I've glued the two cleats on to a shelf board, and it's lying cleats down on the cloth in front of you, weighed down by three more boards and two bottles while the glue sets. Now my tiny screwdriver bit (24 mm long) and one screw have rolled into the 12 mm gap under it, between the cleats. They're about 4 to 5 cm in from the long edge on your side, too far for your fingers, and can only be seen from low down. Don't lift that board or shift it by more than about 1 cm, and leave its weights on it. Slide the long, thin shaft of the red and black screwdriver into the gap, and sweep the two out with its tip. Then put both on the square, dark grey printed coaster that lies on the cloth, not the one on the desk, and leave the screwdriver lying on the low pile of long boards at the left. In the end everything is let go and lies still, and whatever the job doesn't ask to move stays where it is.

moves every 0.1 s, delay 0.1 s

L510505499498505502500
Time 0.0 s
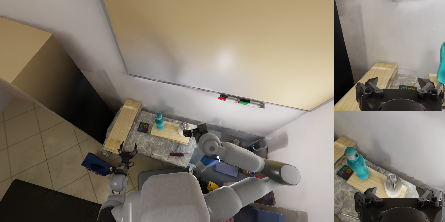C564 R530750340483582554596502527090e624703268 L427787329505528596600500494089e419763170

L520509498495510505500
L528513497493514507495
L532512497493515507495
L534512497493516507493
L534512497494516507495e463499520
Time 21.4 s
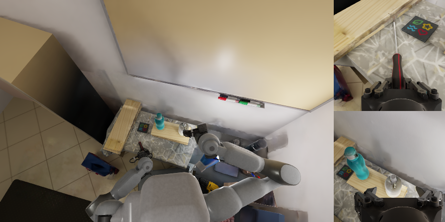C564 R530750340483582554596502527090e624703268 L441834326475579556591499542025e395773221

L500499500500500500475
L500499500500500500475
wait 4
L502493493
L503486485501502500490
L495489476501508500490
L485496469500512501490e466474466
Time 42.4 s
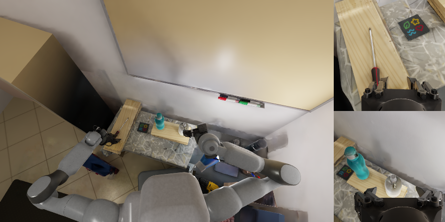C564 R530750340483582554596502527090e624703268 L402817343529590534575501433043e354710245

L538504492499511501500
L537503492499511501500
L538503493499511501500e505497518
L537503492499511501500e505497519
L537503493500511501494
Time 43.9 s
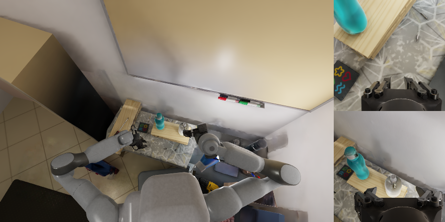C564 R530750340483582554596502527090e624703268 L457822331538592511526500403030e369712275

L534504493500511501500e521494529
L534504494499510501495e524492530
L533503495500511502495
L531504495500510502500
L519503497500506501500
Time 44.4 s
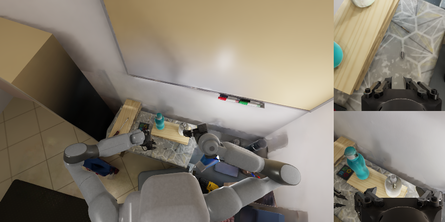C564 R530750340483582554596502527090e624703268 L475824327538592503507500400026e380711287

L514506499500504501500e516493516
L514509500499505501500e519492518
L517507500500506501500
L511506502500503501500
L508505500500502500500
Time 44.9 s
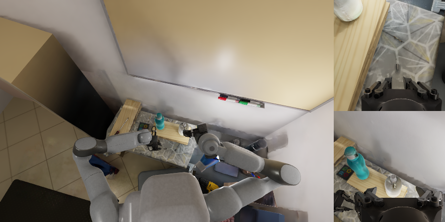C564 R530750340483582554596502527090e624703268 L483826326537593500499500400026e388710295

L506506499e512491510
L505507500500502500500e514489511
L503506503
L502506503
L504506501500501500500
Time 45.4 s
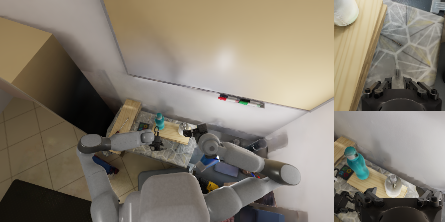C564 R530750340483582554596502527090e624703268 L486829326537593499497500400026e393708298

L505506500e512494509
L502504500e510492507
L498501502
L498501502
L499500502
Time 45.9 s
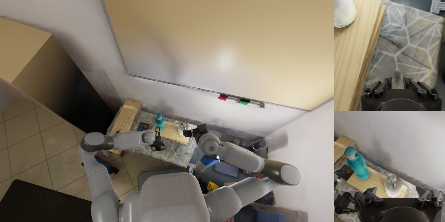C564 R530750340483582554596502527090e624703268 L487830326538593498496499400026e396707300

hold
hold
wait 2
L502503500
L504505500500498500500
L504506499500497500500
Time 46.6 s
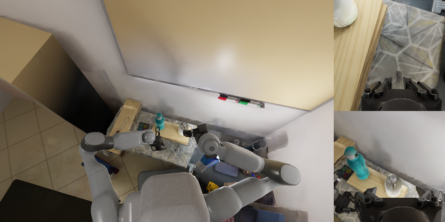C564 R530750340483582554596502527090e624703268 L488831326537593499497500400026e397707300

L504506499500496500495e507498504
L505505500500496500495e509496506
L502505500
L501505500500498501500
L501506500
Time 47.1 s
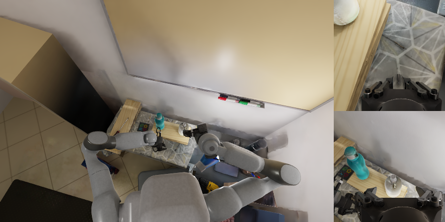C564 R530750340483582554596502527090e624703268 L489833327537593501502500400022e400707302

L502507498499499500500e507498504
L501506500e508496505
L499506501
L498506501
L500504499500499500478
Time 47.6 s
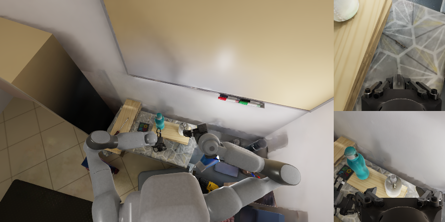C564 R530750340483582554596502527090e624703268 L490836327537593501503500400022e402707303

L500500500500500500478
L500500500500500500487
L500500501500500500495
L500500501500500500495
L500500500500500500495
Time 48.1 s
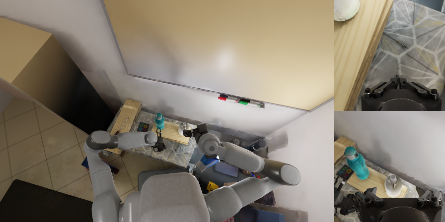C564 R530750340483582554596502527090e624703268 L490836327537593501504500400006e400706302

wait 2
L496490498500499500495
L491481497500497500495
L480477501500492500495
L473479503500489499495e475480487
L474484503500490499495e480480489
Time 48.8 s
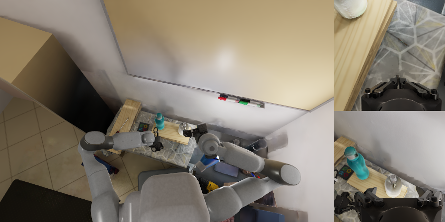C564 R530750340483582554596502527090e624703268 L482828328537593505515499401006e393702298

L471490505501490500495
L467495506500487499495
L468497506500488499495
L468497507500488500495
L467496507500486499495e482490485
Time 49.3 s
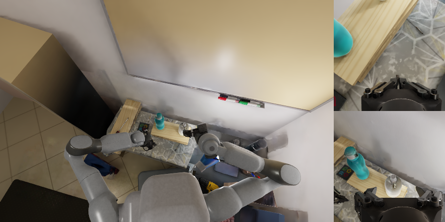C564 R530750340483582554596502527090e624703268 L468826331537592513533500406006e383698292

L469496507500487499495e485489486
L468497508500488500495
L467496509501487499495
L469497508501488499495
L472498512500487499495
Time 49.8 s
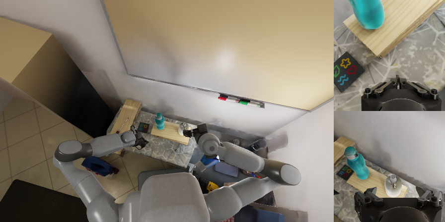C564 R530750340483582554596502527090e624703268 L452824337534591522554500416006e375695285

L472499518500485499495e493497492
L476499517501488500495e497495496
L479501521501488500495
L481502528500486500495
L483502527500487500495
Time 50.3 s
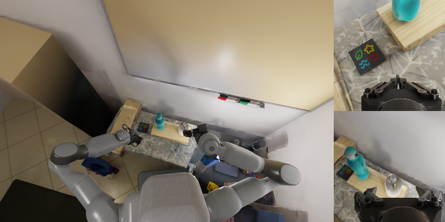C564 R530750340483582554596502527090e624703268 L441824348529591531574499433006e374696283

L489504529500489500495
L492506532500488500495
L492506537500487500495e516506517
L493507535500489500495e518505518
L494508531501491501495
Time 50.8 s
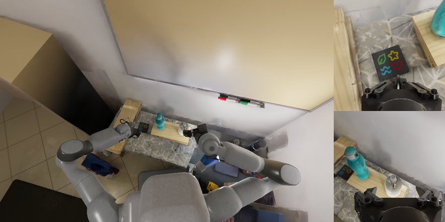C564 R530750340483582554596502527090e624703268 L438826363523591535585499448006e378699287

L494508524500492501495
L498504514500495500495
L499506511
L500510508500498500495e511502509
L501510508e513501510
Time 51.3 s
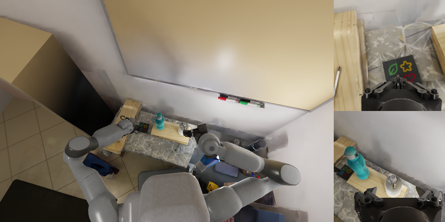C564 R530750340483582554596502527090e624703268 L438830371520591537589499455006e383702292

L499506506500499501495
L498505505
L500507503
L501508502
L501508503
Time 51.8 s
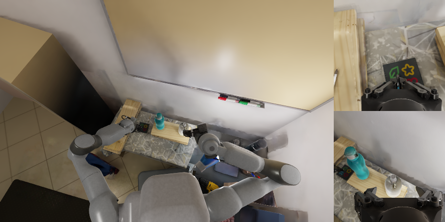C564 R530750340483582554596502527090e624703268 L438833373519591538590500456006e387703295

L501507502
L501504501e506498505
Le505497504
hold
hold
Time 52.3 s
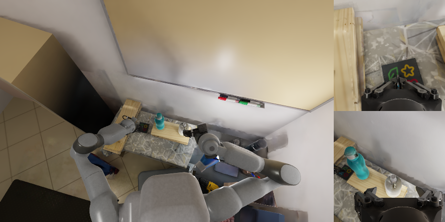C564 R530750340483582554596502527090e624703268 L439835374519591537590500456006e389703296

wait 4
L499500500500499500514
L499500500500499500511
L500500500500500500508
hold
hold
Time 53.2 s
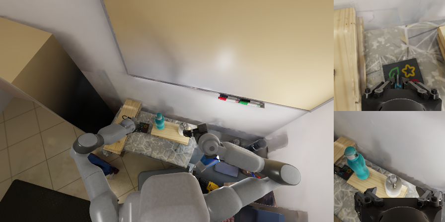C564 R530750340483582554596502527090e624703268 L438834373519591538590500456015e387701294

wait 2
L498491496
L497482491
L499476476499502500500
L503476461498503501500
L506485456498504501505
L510493457498504500505
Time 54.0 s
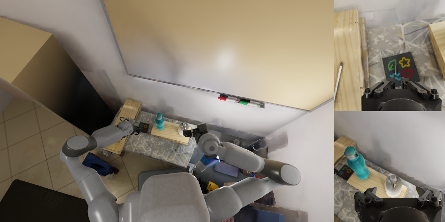C564 R530750340483582554596502527090e624703268 L437824362518591537589501454016e381695290

L509498458497504500500
L506498475498502500500
L510498478499502500500
L515498472499503500500
L520498464498504500500
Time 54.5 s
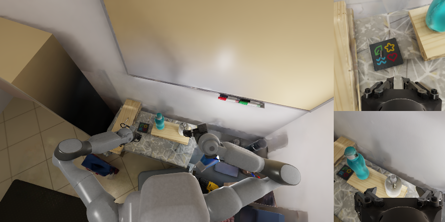C564 R530750340483582554596502527090e624703268 L441823348519592534587500450019e377692287

L526499470498503500500e505496505
L532499477498503500500e510499510
L536500480499504500500
L537501484499503500500
L540502486499503499500
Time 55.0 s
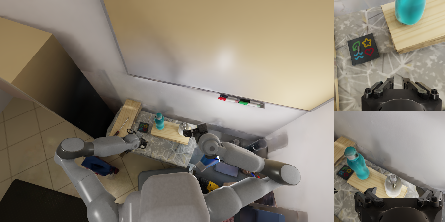C564 R530750340483582554596502527090e624703268 L454823337519593531585500447019e380692289

L541501490500503499500
L525501492
L525501492
L530502493500502500500
L541502490499503499500
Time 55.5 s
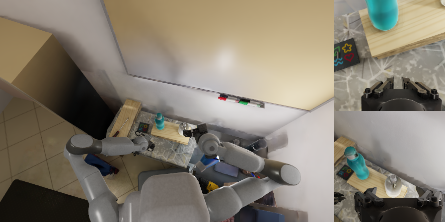C564 R530750340483582554596502527090e624703268 L469824333521593531583500444019e388696295

L525501493
L524501494500502500500e511512507
L529502494e516515509
L541502489499503499500
L525501494
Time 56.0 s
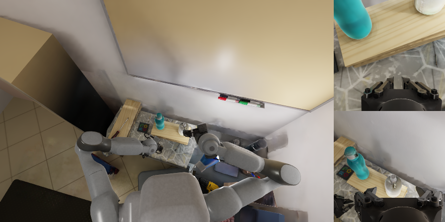C564 R530750340483582554596502527090e624703268 L484824329522593530581499441019e397701301

L523501495
L529502494500501500500
L539502491
L524501495e512517504
L520504497500501500500e508520501
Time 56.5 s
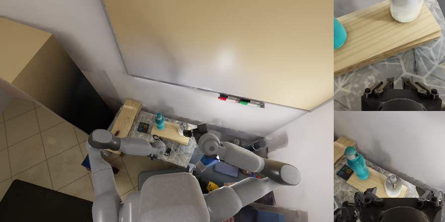C564 R530750340483582554596502527090e624703268 L497824326523593529580499440019e406705305

L519507497
L521507496500502500500
L517505498
L512504499e506514499
L510505499e502516498
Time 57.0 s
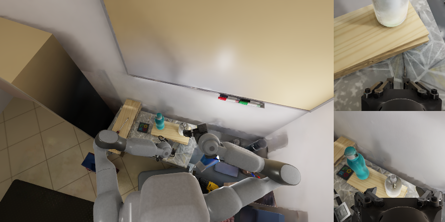C564 R530750340483582554596502527090e624703268 L505827325523593529579500438019e412712306

L508506498
L506506500
L507505500
L507505500
L508505499e503511498
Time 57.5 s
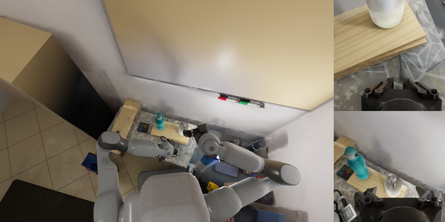C564 R530750340483582554596502527090e624703268 L508830325523593529579500439019e413716305

L506503499e500511497
L503502498
hold
hold
hold
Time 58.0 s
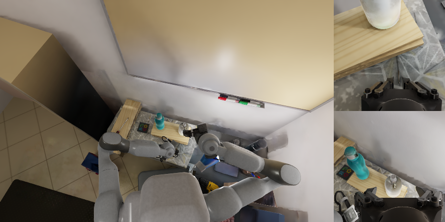C564 R530750340483582554596502527090e624703268 L509830325523593529579500439019e414719305

hold
L500503499
L499506498
L499506497
L499506497
L500507497
L500507497e498510496
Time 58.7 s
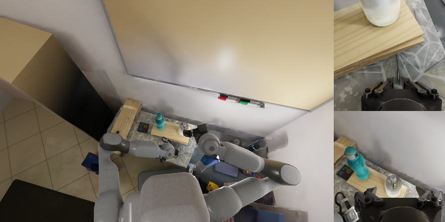C564 R530750340483582554596502527090e624703268 L509833324523593529579500438019e414721304

L500507496e498511496
L500506497
L500506499
L500506500
L500506499
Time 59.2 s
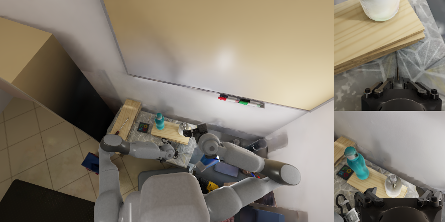C564 R530750340483582554596502527090e624703268 L509836324523593529579500439019e413724303

L501506499
L501507498e500509497
L500500500
L500500500500500500500
hold
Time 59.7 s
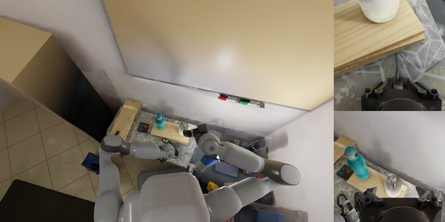C564 R530750340483582554596502527090e624703268 L510836325524592530579500438019e414725303

hold
L500502499
L500503499
L500503499500500500480
L500503499500500500480
L499503499500500500488
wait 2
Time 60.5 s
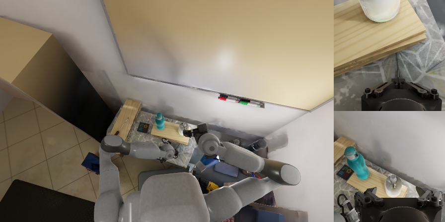C564 R530750340483582554596502527090e624703268 L510836325524592531579500439001e413724303

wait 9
L499493498
L498486498
L493478499499501501499
L490473500498500501499
L494481501
L500491502
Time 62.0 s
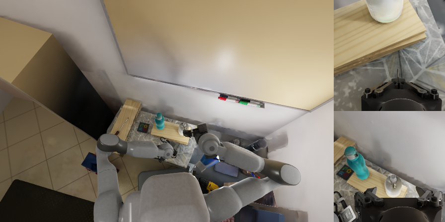C564 R530750340483582554596502527090e624703268 L506829324522593528579500439001e410721303

L501497500
L501497501
L501497501
L501497501
L501497501
L500498501
hold
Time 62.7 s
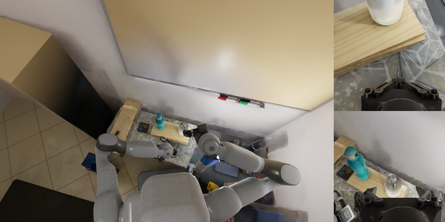C564 R530750340483582554596502527090e624703268 L506828324523593528579499439001e408719303

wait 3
L490499502
L480499505501499499499
L469499508
L465499505500498500499
L468498506
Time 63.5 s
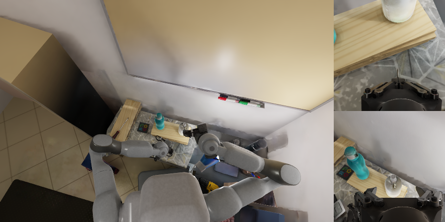C564 R530750340483582554596502527090e624703268 L496827327523593530580499440001e401717300

L469498505501498500499
L466498506
L463499506500498500499e477482489
L463498507500498500499e479481489
L463498508501498500499
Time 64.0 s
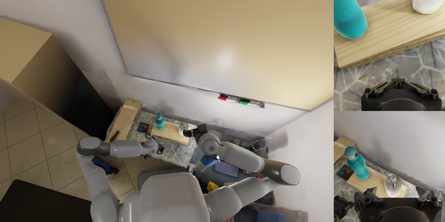C564 R530750340483582554596502527090e624703268 L479826331523592531582499442001e388710294

L463499507501497500499
L464499506
L464498506501498500499
L462498507501497500499
L463499507e483485485
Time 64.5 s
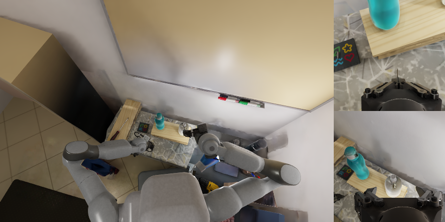C564 R530750340483582554596502527090e624703268 L460824335522592533584499446001e377704286

L463499508500498500499e486485486
L462498511501497500499
L466501518501497500499
L471503526501496500499
L474503529501496500499
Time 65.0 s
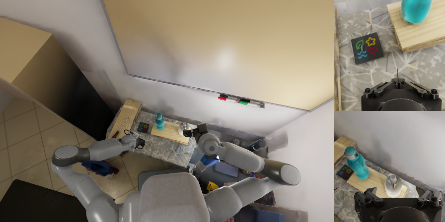C564 R530750340483582554596502527090e624703268 L446824342522591535586499449001e372700282

L482504532501496501499
L490505537500497501499e516498518
L499506538500498500499e520499523
L496508535501497501499
L496509529501497501499
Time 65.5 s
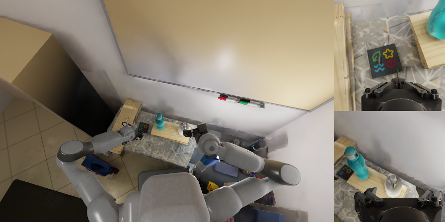C564 R530750340483582554596502527090e624703268 L442827360519591537589499454001e378700287

L500509522
L500505513
L501507509
L502510507499499500499e513499511
L503511508e514498512
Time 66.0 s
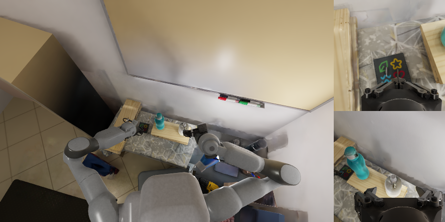C564 R530750340483582554596502527090e624703268 L443830366519591536590499456001e382702291

L499507507
L498506505
L500508502
L502510502
L501510502
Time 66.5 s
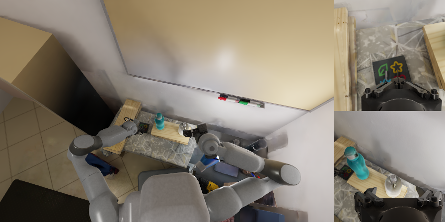C564 R530750340483582554596502527090e624703268 L443832368519591536590499456001e386703294

L501508502e509499506
L500505501e507497505
L499502501
L499501502
hold
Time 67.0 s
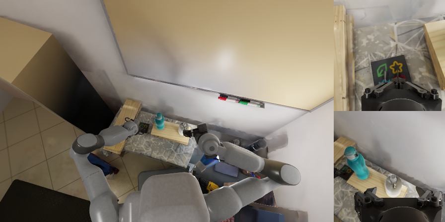C564 R530750340483582554596502527090e624703268 L443834369519591536590499456001e388703296

hold
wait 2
L500500499500500500515
L500500499500500500515
L500500499500500500513
hold
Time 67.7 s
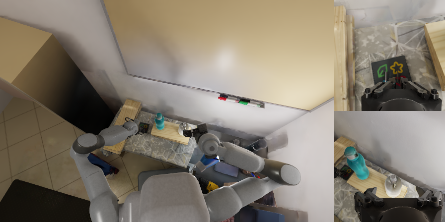C564 R530750340483582554596502527090e624703268 L444835369519591537590499456015e388702295

hold
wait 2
L498490497
L497479494
L493467484501500500507
L490462473502501499507
